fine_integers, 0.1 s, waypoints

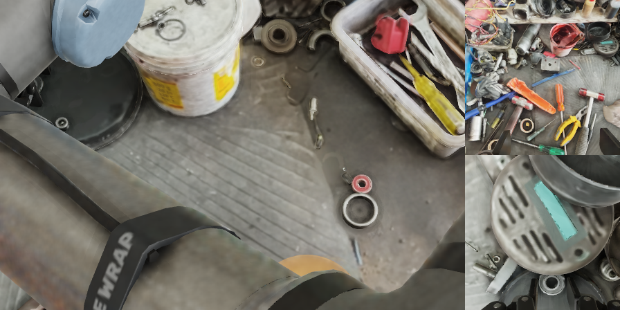R 711 18 17, 0 0 -100, 90 -44 0, 33. L 372 359 427, 49 -1 -87, 0 -100 1, 88. Camera 283 -62 771, 37 -10 -92, -28 -96 -1
71121,1766,1724,-26615,-16620,51,3271,37184,35905,42718,30297,96,7879,8755

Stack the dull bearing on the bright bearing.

71091,1772,1790,-26605,-16646,50,42,37184,35906,42717,30297,96,7878,8760
